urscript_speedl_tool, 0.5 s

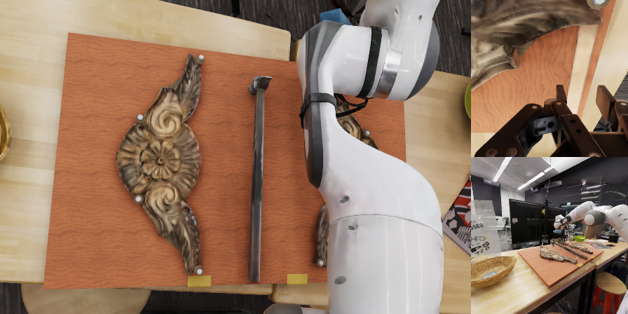R 446 659 287, 38 92 1, 1 -2 100, 38. Camera 732, 24 96 13, 97 -24 0

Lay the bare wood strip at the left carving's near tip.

speedl(in_tool([0.000, 0.000, 0.000, 0.01, -0.01, -0.01]), a=5)
rq_move(145)
